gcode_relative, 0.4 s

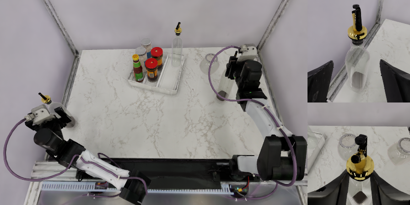R 426 -300 238, 98 1 -21, 1 -100 1, 29. L 186 466 243, 88 48 0, 48 -88 0, 75. Camera -174 0 949, 49 6 -87, 2 -100 -5

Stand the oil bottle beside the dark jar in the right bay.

T1 G91 G1 X1.8 Y-0.1 Z35.3 A0.1 B-5.5 C-0.2 S0.0
T2 G91 G1 X0.0 Y0.0 Z0.0 A0.0 B0.0 C0.0 S75.7
